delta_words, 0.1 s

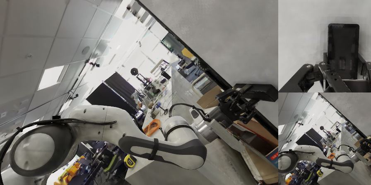R 215 316 405, 98 0 -20, 0 100 0, 49. Camera 383, -9 7 99, 66 75 0

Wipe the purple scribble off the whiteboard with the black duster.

R right 15 down 16 away 2 tipaway 0 close 40
